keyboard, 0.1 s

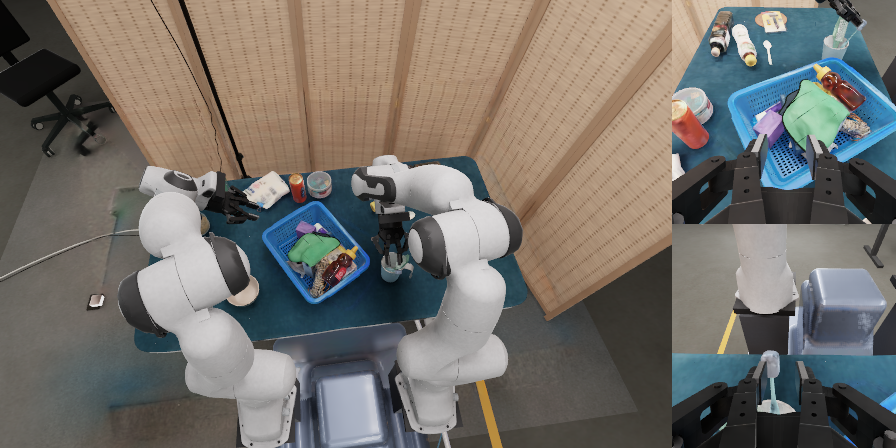R 168 1063 518, 10 61 -79, -99 0 -12, 26. L -287 968 650, 76 65 9, 12 0 -99, 35. Camera 1248, -2 85 53, 100 2 0

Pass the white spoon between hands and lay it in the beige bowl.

R> r2 w3 x1
